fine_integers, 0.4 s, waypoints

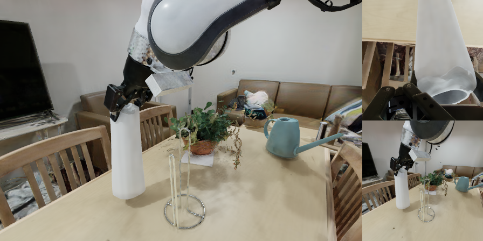R 807 346 305, 46 21 -86, -37 93 3, 67. Camera 353 495 458, 75 -56 -35, -60 -80 0
80689,34627,30473,-4795,25716,1722,6685

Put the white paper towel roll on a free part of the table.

80574,34564,27249,-4518,25716,1245,2726
